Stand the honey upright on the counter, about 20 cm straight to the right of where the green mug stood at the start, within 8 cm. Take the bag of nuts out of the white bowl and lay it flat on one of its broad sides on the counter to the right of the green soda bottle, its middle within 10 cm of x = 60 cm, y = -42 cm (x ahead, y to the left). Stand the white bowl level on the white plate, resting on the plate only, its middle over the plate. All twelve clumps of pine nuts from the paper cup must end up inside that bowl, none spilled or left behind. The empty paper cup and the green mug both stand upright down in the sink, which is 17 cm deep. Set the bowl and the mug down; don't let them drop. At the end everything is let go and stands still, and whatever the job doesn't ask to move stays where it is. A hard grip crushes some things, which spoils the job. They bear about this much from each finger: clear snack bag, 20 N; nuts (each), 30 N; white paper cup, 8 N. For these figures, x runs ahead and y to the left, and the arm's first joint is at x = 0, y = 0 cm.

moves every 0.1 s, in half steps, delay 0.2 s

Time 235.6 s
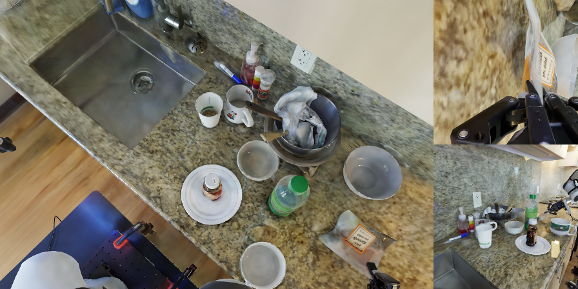C569 R608722247499551586509415551015e505631214

R496508498496498504512
R496500498
R496496498
R496496498
R496498498
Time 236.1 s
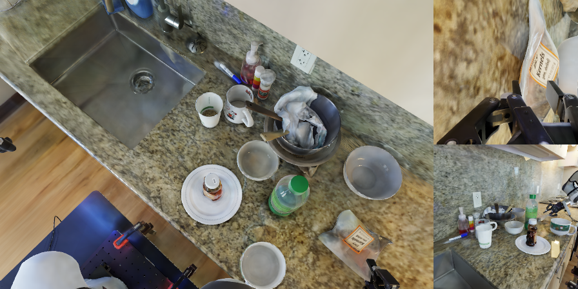C569 R608724247497552585510415552036e506633214

hold
hold
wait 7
R498498476
R501498452
R495480420494498498500
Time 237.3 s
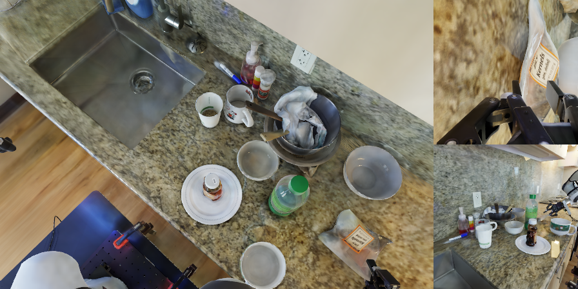C569 R607724247497553585510416553036e506633214

R491460396486496496500
R477412416468488492500
R463370445452482487500
R434344489440476483500
R408338519434476481500
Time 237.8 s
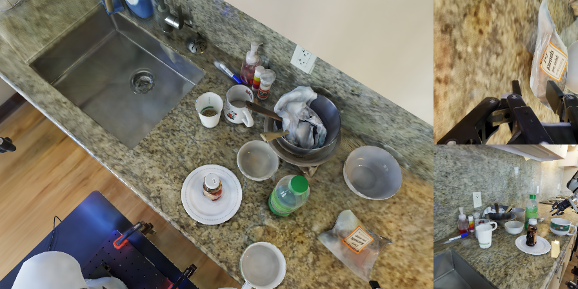C569 R605717230494564576508424565036e502624215

R371366546438478481539
R337400562446482483539
R311442571456486487536
R293474575462490491526
R283494575468490494516
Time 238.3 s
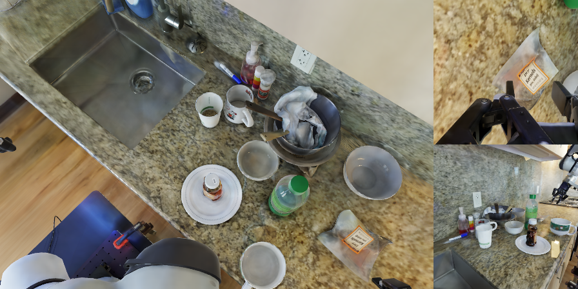C569 R591690236494590542489457590058e483593229

R289492575468490492507
R303482583472488490500
R315470589474490486500
R327470600480490486500
R334470608482490486500
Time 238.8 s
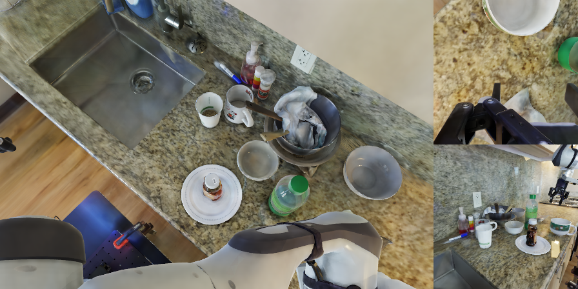C569 R555690250492598518482481596075e455573229

R346476616486492486500
R358482620488494486500
R368490626492496486500
R378496630494496488500
R386500628494496490500
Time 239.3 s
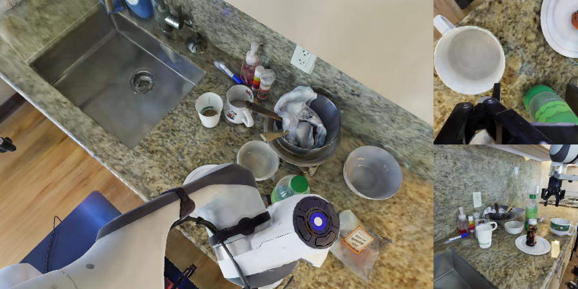C569 R525688271495600505476494597075e436567219

R392500626494498490500
R412500611494498490500
R427498597496498492500
R453496571498498492500
R473496552500500494500
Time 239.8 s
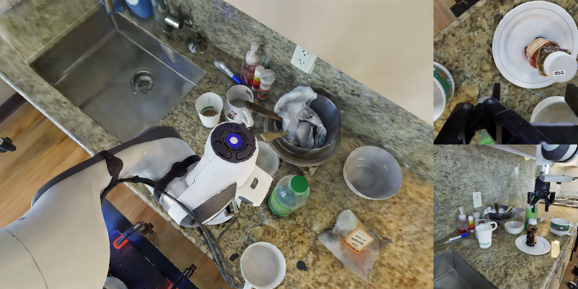C569 R503689293497600500474499597075e430567219

R494496532
R504496522
R508498516
R510498516
R510498516
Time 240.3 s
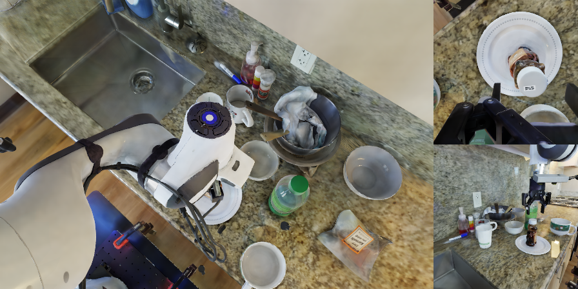C569 R498689298498600499475500597075e430567220

R510498516
R508498516
R508498512
R508498508
R508498504
R508498500
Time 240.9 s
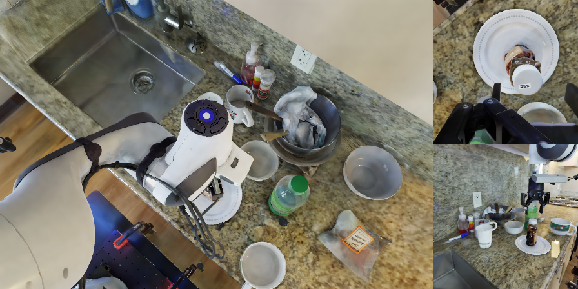C569 R499689300499600500474500597075e430567220

R506500498
hold
hold
hold
hold
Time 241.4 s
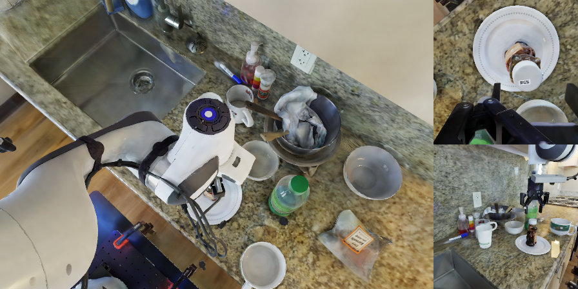C569 R500689300500600500475500597075e431567222

R498520500
R498542500
R498564500
R498580500
R496588498
R496588498
R494574498
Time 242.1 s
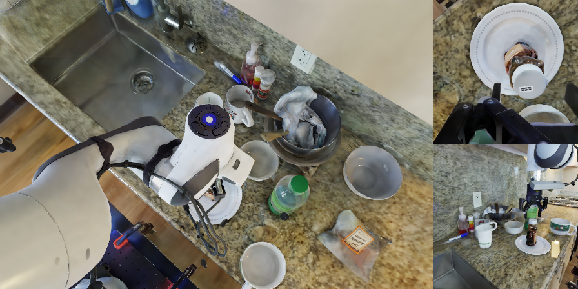C569 R500698300500600499474501597075e434567227

R494558498
R494534498
R494516498
R492506498504500500460
R492500498504500500460
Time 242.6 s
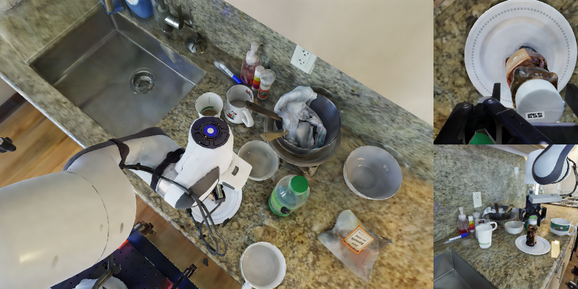C569 R501709300500600498474502597075e439569233

R492500498504500502460
R492498498502498502460
R494496498502498500460
R496496498502498500460
R496496498502498500460
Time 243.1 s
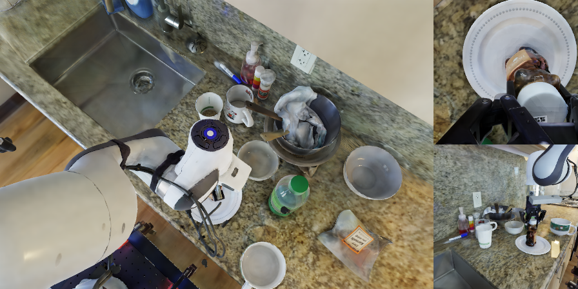C569 R500709300500600499475501597047e439569234

R496496498500498500460
R498496498
hold
hold
hold
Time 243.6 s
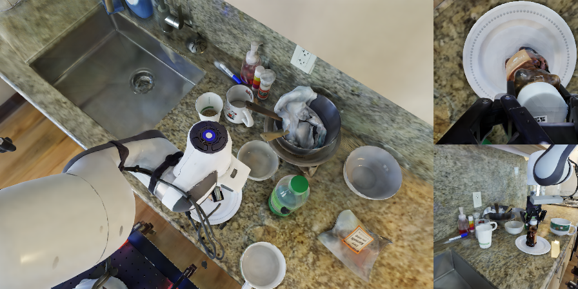C569 R499709300500600500474500597047e438568232

R502478502
R502460502
R504430496
R506404492
R512386482
R520376472
R525388464
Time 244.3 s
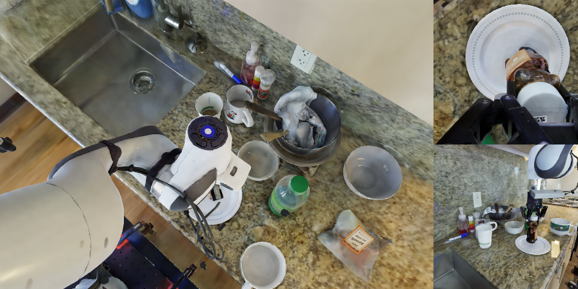C569 R499699300499600501474499596047e434567226

R527402464
R524430470
R522450476
R518472484
R518484490
